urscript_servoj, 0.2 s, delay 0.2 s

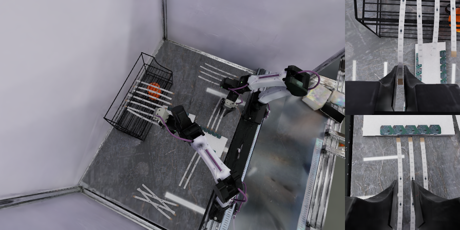R joints 4 71 24 -32 -58 -78, 168 -167 51, 5 85 -52, 100 -5 2, 24. L joints -34 108 96 -35 -29 -26, 443 86 198, 76 6 -65, 6 -100 -2, 8. Camera 305 291 1142, 12 -28 -95, -91 -42 1
servoj([0.0652, 1.2400, 0.4186, -0.5577, -1.0055, -1.3603]) # right
rq_move(179) # right
servoj([-0.6007, 1.8910, 1.6813, -0.6150, -0.5025, -0.4504]) # left
rq_move(229) # left

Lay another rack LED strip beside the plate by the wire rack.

servoj([0.1013, 1.0210, 0.4401, -0.5654, -0.9218, -1.0071]) # right
rq_move(181) # right
servoj([-0.7272, 1.6173, 1.3435, -0.4319, -0.6686, -0.4719]) # left
rq_move(255) # left
